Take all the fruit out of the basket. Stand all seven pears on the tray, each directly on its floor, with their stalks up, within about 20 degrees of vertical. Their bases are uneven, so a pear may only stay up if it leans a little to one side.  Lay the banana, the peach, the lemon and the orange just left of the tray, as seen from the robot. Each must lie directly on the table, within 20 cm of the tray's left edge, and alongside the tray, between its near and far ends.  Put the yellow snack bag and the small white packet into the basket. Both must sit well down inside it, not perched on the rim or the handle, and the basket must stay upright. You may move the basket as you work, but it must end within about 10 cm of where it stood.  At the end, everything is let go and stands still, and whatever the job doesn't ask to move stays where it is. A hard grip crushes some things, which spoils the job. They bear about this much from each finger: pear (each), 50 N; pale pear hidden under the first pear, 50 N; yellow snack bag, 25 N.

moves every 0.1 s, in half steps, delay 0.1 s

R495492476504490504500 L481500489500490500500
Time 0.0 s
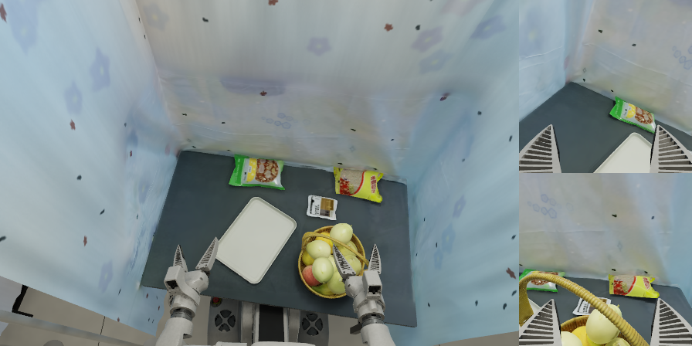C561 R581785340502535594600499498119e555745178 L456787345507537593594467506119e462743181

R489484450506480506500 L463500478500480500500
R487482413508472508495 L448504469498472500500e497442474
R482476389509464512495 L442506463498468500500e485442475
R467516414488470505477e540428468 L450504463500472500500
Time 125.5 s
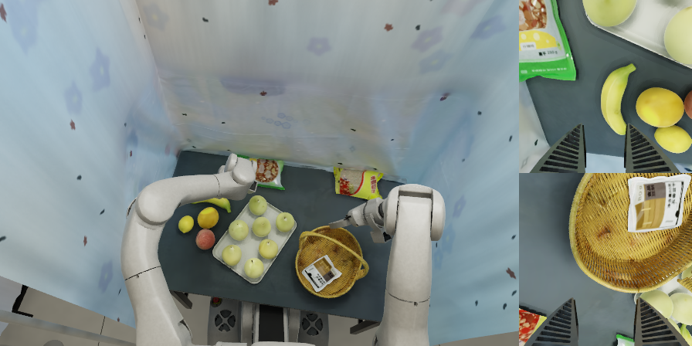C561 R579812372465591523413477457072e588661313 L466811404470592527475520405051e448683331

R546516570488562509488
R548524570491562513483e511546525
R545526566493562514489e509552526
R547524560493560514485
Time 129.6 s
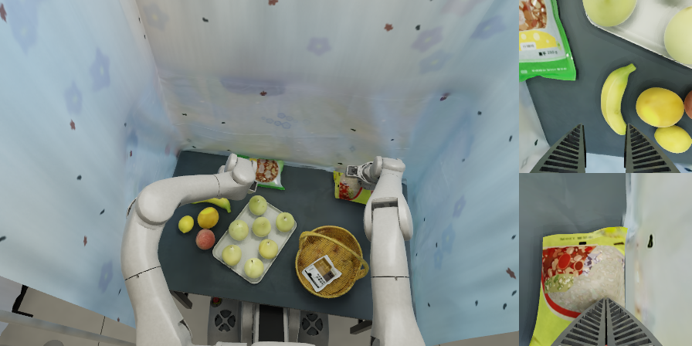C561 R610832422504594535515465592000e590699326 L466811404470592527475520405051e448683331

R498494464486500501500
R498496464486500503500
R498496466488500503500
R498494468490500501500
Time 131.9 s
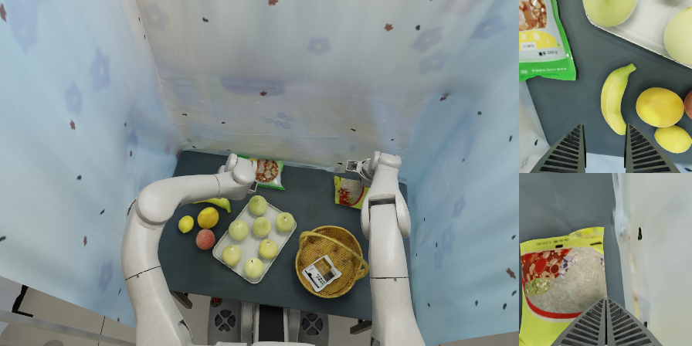C561 R611829422509594534525465590000e587696327 L466811404470592527475520405051e448683331

R502528508
R500530504
R500528502
R500526500
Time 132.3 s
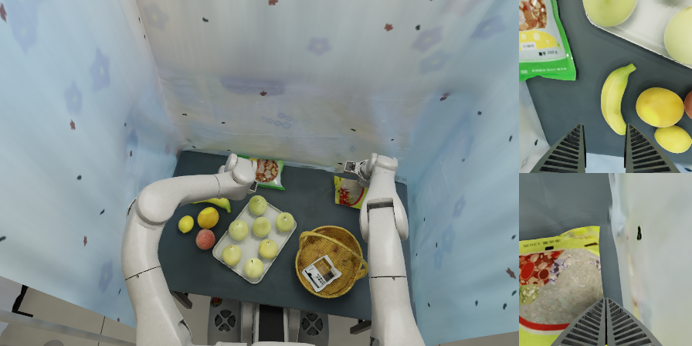C561 R611833425510593535526463589000e588701327 L466811404470592527475520405051e448683331

R500506496
R499488490498500500500
R495486488496500502500
R491494484494498502500
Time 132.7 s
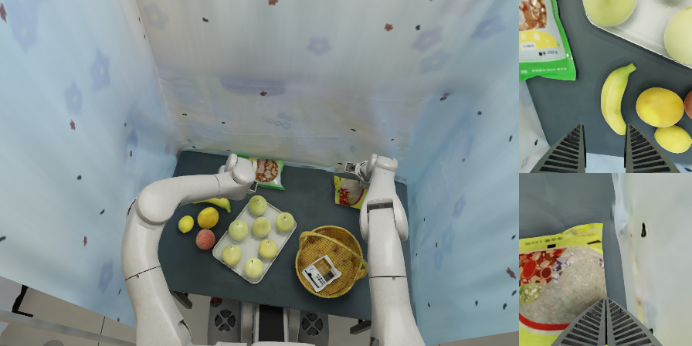C561 R611833424510593534527464590000e588701327 L466811404470592527475520405051e448683331

R493500474492500502500
R490500470490500503500
R488500469488498503500
R490502466488498503500
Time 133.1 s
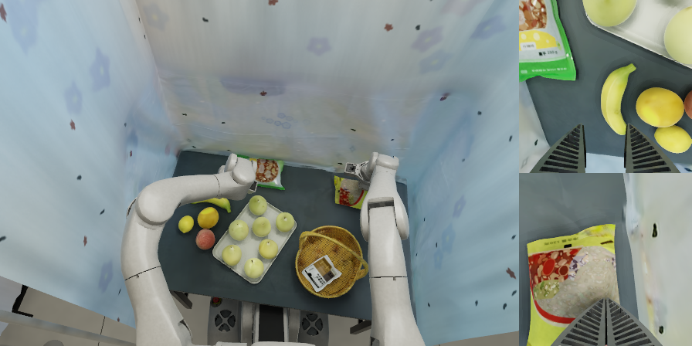C561 R610833418509596528527471592000e588699327 L466811404470592527475520405051e448683331

R490502466490500503500
R490502466490500503500
R488500467488500503500
R490500466488500503500
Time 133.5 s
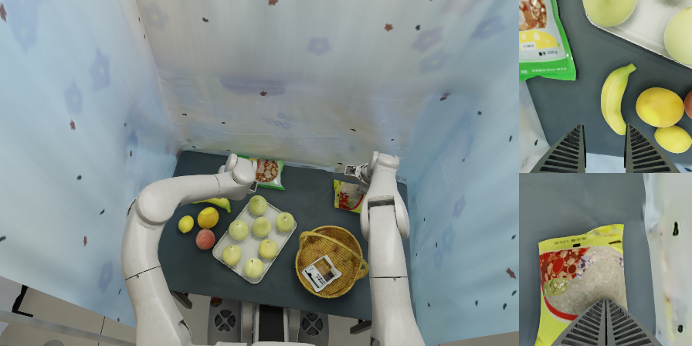C561 R609833412507598521527478594000e587697327 L466811404470592527475520405051e448683331

R492500470490500503500
R493502474492500502500
R495502484
R498502492
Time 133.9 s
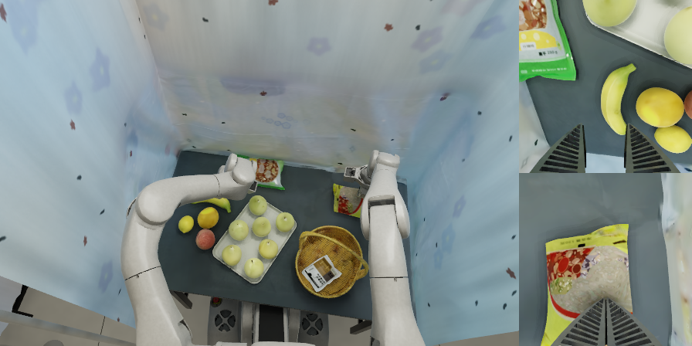C561 R607833406505599515528484595000e587697327 L466811404470592527475520405051e448683331

R498502496
hold
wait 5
R500480500
R500460500
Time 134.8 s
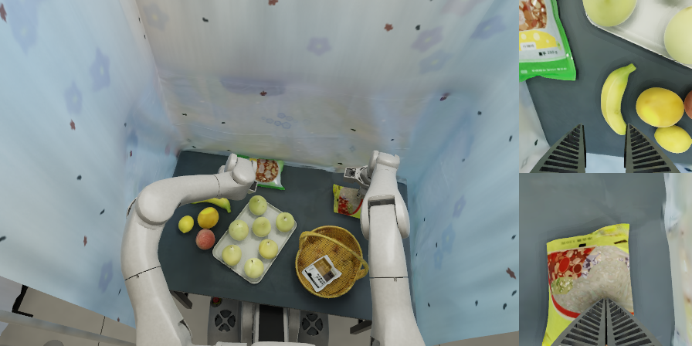C561 R607832405505599514528485595000e587696327 L466811404470592527475520405051e448683331

R492448498498498500514
R488448495494496498507
R490470495494496498531
R496490498496498498526
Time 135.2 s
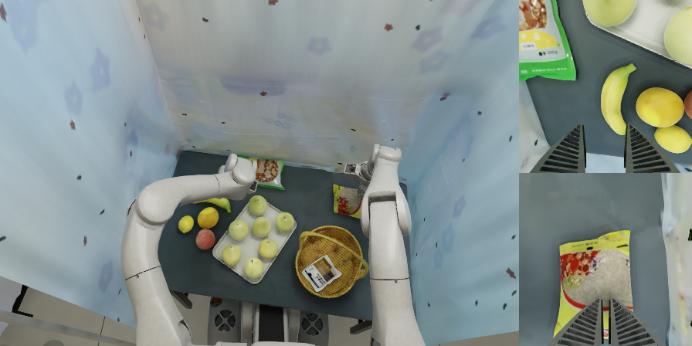C561 R605824404505599511526488596013e585690326 L466811404470592527475520405051e448683331

R498498498498498498540
R498502494498498498531
R498500492496498498540
R496498494496498498533
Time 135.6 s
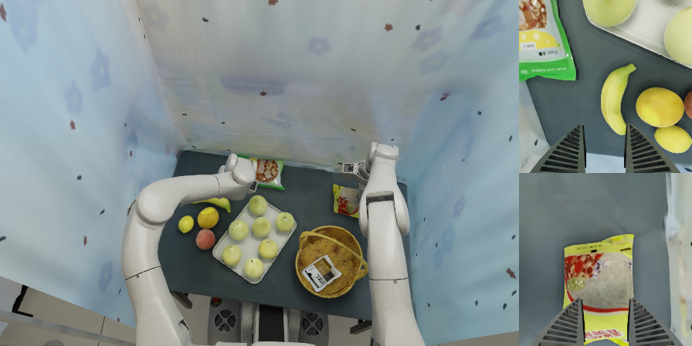C561 R603824403505599509524490597064e584690326 L466811404470592527475520405051e448683331

R496496494498500498540
R496498492496500498534
R496520496496500500522
R496544500498498500509
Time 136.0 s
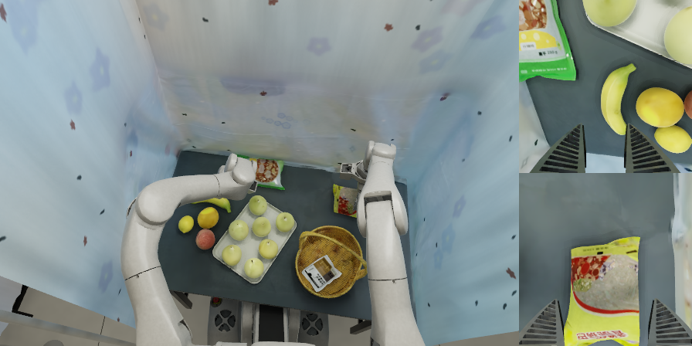C561 R602824402506600506523492597114e583690327 L466811404470592527475520405051e448683331

R500536494
R502516496
R504502502
R504502502
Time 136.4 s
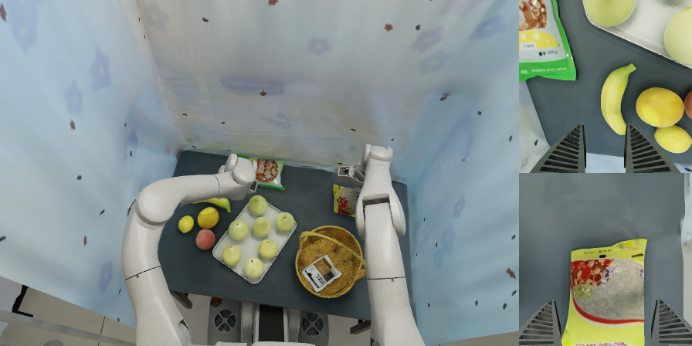C561 R601829401506600505522494597119e584695327 L466811404470592527475520405051e448683331

hold
hold
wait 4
R502522500
R502544502
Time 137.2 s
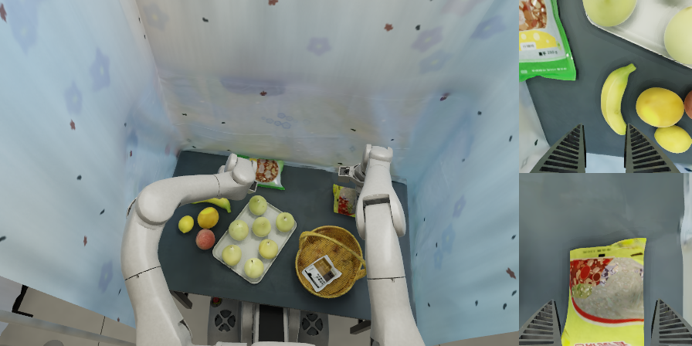C561 R601829402506600506522493597119e584696327 L466811404470592527475520405051e448683331

R504554502500502500500
R504552500
R504538498
R502526498
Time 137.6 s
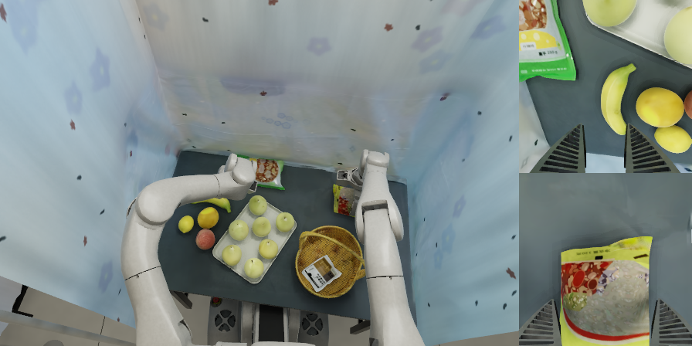C561 R602838403506600506523493597119e586704328 L466811404470592527475520405051e448683331

R502520498
R502518498
R502516498
R502512498
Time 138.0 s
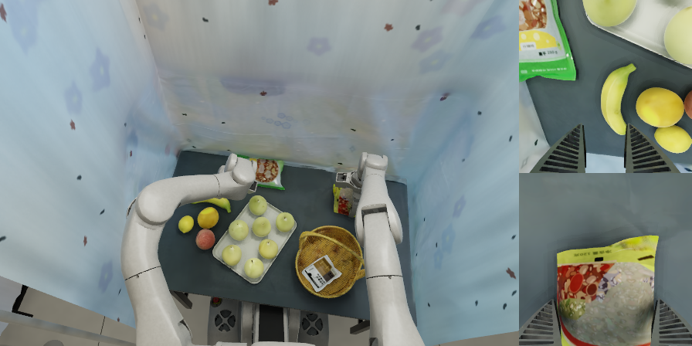C561 R602842403506600506523493597119e587709327 L466811404470592527475520405051e448683331

R504506498
R504502498
R502500498500502500495
R502500498500502500495
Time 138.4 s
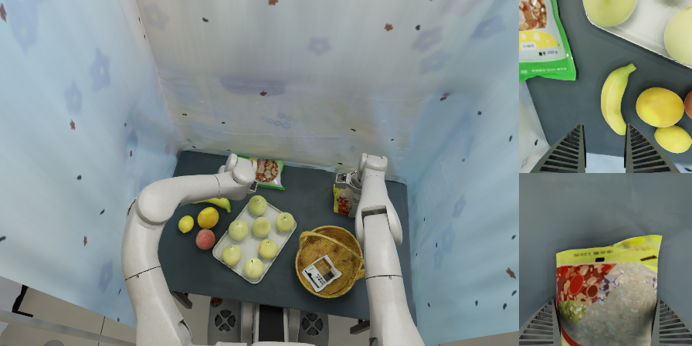C561 R602843403506600506523493597119e588710327 L466811404470592527475520405051e448683331

R502500500500500500495
R500498500500500500495
R500498500500500500495
R500500500500500500495
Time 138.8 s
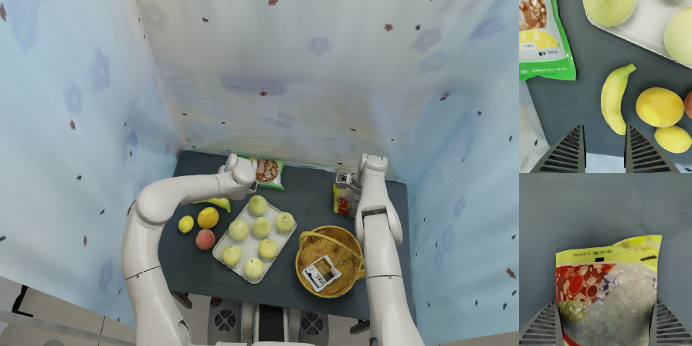C561 R602844402506600506523493597113e588710327 L466811404470592527475520405051e448683331

R500500502500500500495
R500500502500500500495
R500500500500500500507
hold
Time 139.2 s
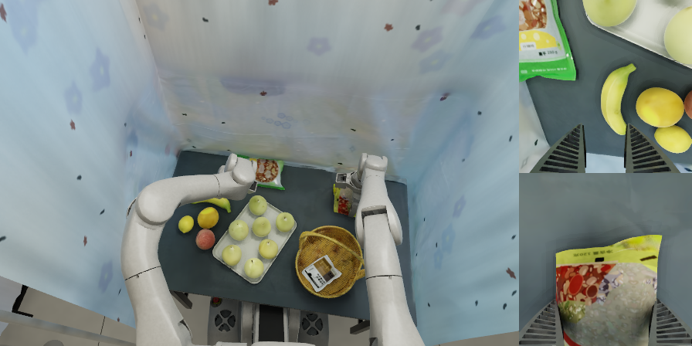C561 R602843403506600506523493597113e588710327 L466811404470592527475520405051e448683331

hold
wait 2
R500490500
R498482500
R490464501500502500500
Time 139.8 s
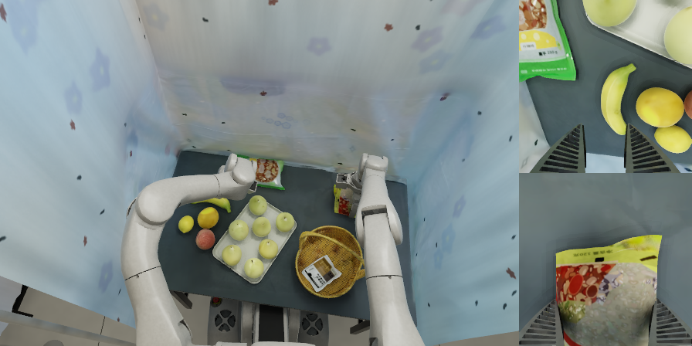C561 R602843402506600505524493597113e587708327 L466811404470592527475520405051e448683331

R482452501500504502500
R466432500498514504500
R452420496496520508500
R438414493495528510500
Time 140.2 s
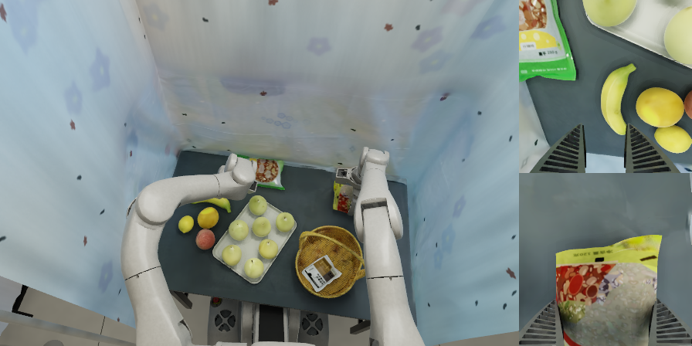C561 R599833401504600503531496595113e584699328 L466811404470592527475520405051e448683331

R429414490495534512500
R423416486495540512500e464444494
R421418484493544514500e466452494
R427426478491546514500
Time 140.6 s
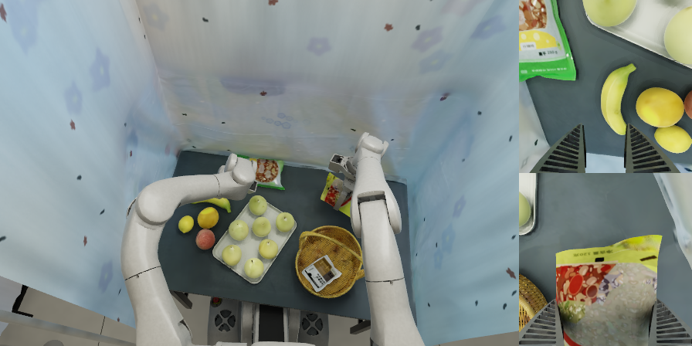C561 R584816397494600499555504583113e579688327 L466811404470592527475520405051e448683331

R433430473489550515500
R446454463487554517500
R464476456489554519500
R493502436485554513500
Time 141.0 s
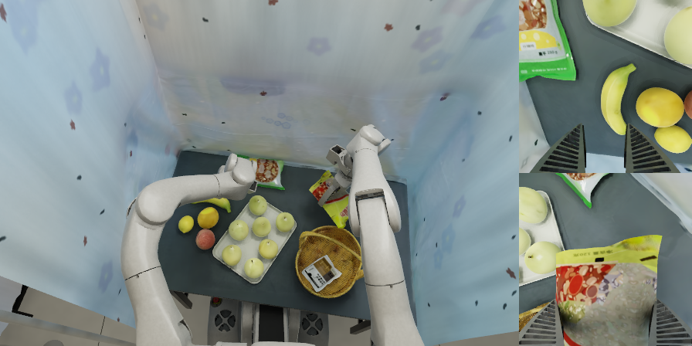C561 R571805391481598495580518557113e577682325 L466811404470592527475520405051e448683331

R514516423480554507500
R523526411476554497500
R527528402472552491500
R525526397469546490500
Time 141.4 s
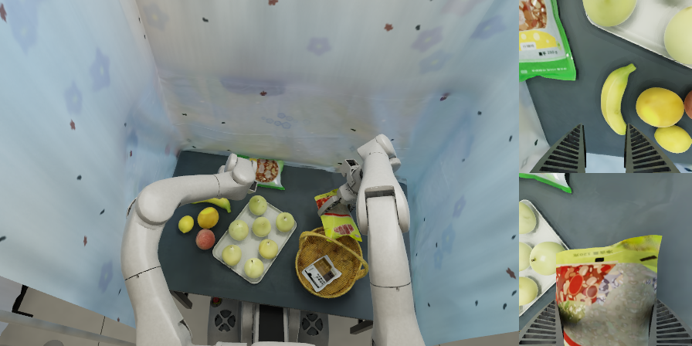C561 R574809375476597490595526518113e580678324 L466811404470592527475520405051e448683331

R518530391467542490500
R491532394470536500500
R467532398474528509500
R462536422483518513500
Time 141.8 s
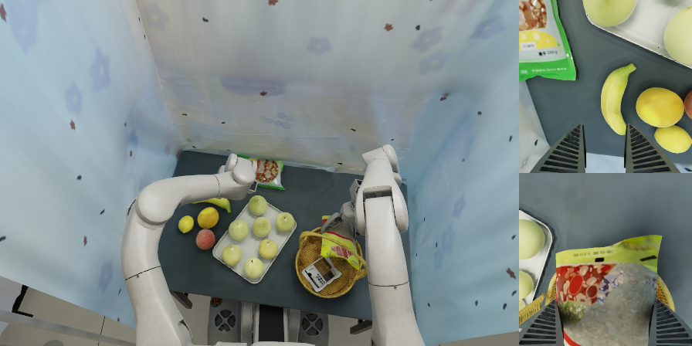C561 R574815355474594477596524485113e579680324 L466811404470592527475520405051e448683331

R463540442489512513500
R468546466495506510500
R477550477496502506500
R485550487498500504507
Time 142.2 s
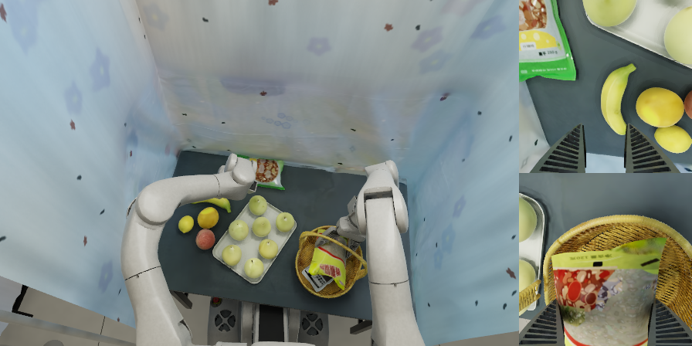C561 R569822345465590473593529475110e581683325 L466811404470592527475520405051e448683331

R490550495
R492530498500500502507
R494512498
R500500500500500500507
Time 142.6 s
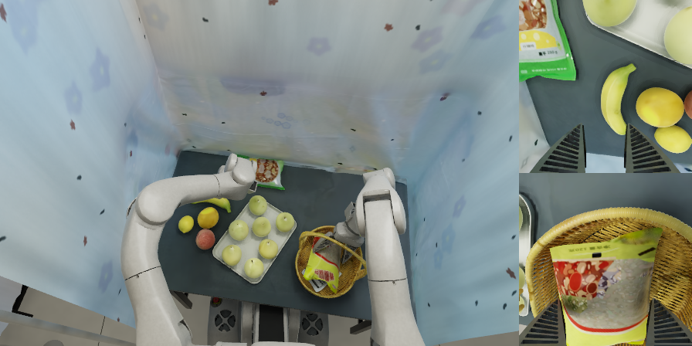C561 R568829343464589472592529475106e582689326 L466811404470592527475520405051e448683331

R500500500
R498500500500500500507
hold
R496500500
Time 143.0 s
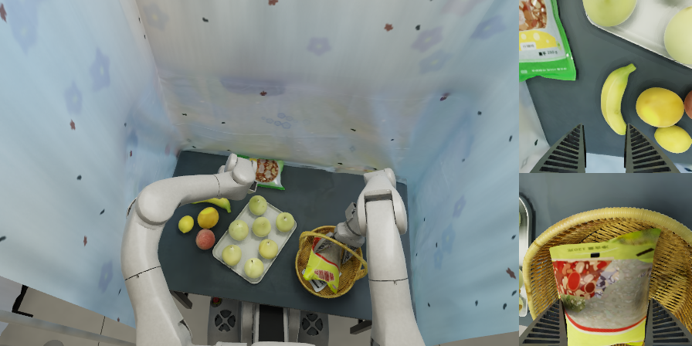C561 R568829343464589472592529474103e583689326 L466811404470592527475520405051e448683331

R496500500500500502515
R494500500500500502515
R496500500500500500509
hold
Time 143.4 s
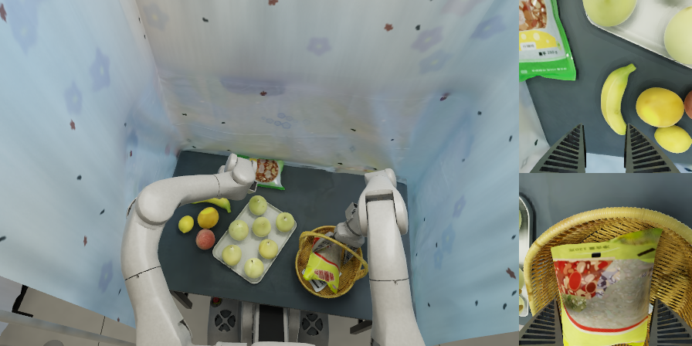C561 R568829343464589472592529474115e583689326 L466811404470592527475520405051e448683331

hold
Re492500502
Re492500502
hold
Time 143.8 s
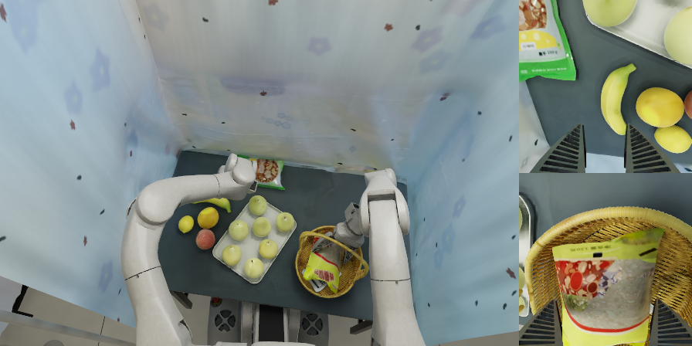C561 R567829343464589472592529474116e584689326 L466811404470592527475520405051e448683331

hold
Re490502503
Re490502503
hold
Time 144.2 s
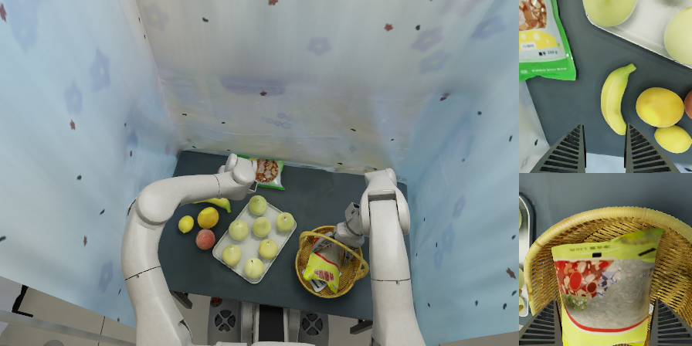C561 R568829343464589472592529474116e584688326 L466811404470592527475520405051e448683331

R504490504
R508480508
R513470511500498500505
R515466513500500500505
R519454517e494482496
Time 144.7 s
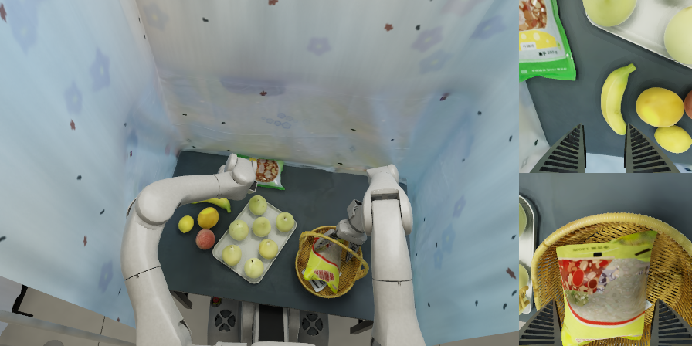C561 R569825345464589472592529474118e585687325 L466811404470592527475520405051e448683331

R525442521e492478496
R529436523
R531436524
R527446521
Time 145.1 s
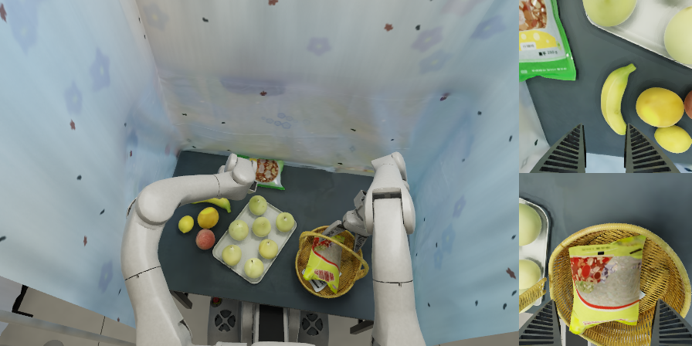C561 R574813349464589472592529474119e585683325 L466811404470592527475520405051e448683331

R517456517e500490498
R509476510e492494500
R506494502
R504500498
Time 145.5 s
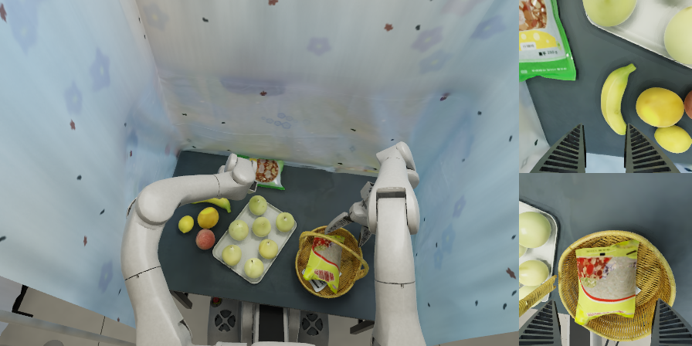C561 R577806352463589473592530474119e586681324 L466811404470592527475520405051e448683331

R506502498
R506502498
R506502496
R504502498
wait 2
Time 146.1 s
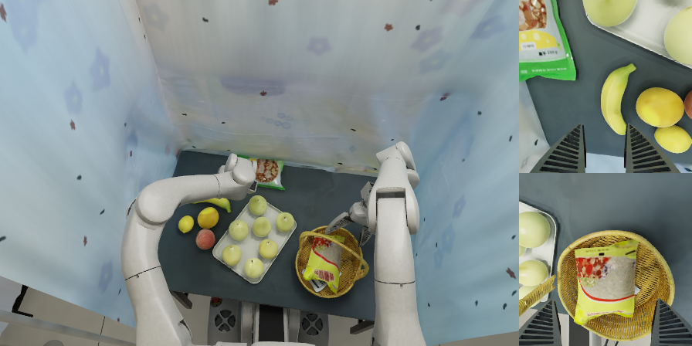C561 R577806352464589472592529474119e586681324 L466811404470592527475520405051e448683331

hold
hold
hold
hold
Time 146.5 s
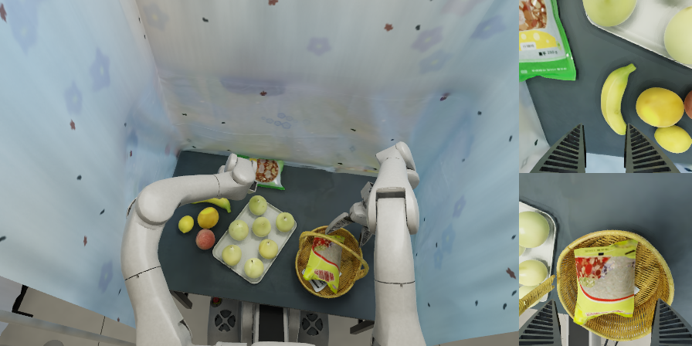C561 R577806351464589472592529474119e586682324 L466811404470592527475520405051e448683331

hold
hold
hold
hold
